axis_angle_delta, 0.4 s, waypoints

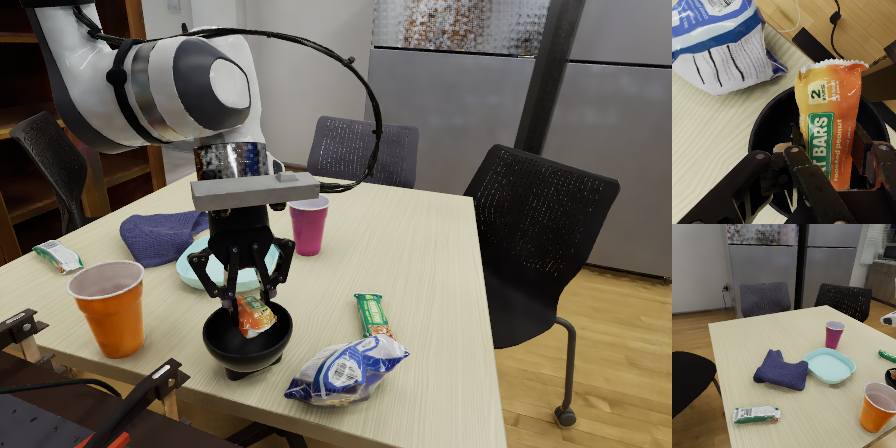R 353 -120 93, -25 -23 -94, -71 70 1, 37. Camera -2 -345 421, 86 28 -43, 33 -94 5

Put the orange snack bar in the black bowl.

position: -0.9 -0.2 -1.4; rotation: -0.51 0.03 0.86 0.7; gripper: 0.0
